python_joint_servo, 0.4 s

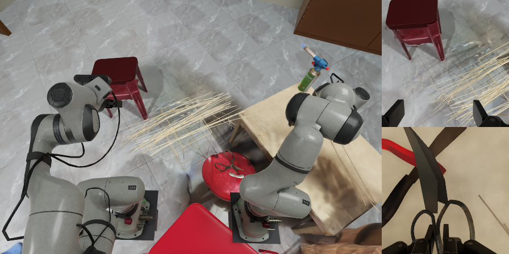R joints -17 31 -28 -113 28 141 -39, 455 -731 487, 8 -1 -100, -42 -91 -2, 14. L joints 5 -63 5 -160 2 126 7, 352 364 820, 50 1 -86, 0 -100 -1, 88. Camera -153 1 1594, 46 1 -89, 2 -100 0
right.servo_j([-0.295, 0.541, -0.485, -1.973, 0.485, 2.463, -0.681])
right.gripper.move(0.014)
left.servo_j([0.095, -1.102, 0.095, -2.793, 0.033, 2.207, 0.129])
left.gripper.move(0.088)

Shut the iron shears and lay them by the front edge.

right.servo_j([-0.120, 0.311, -0.636, -2.359, 0.432, 2.599, -0.275])
right.gripper.move(0.000)
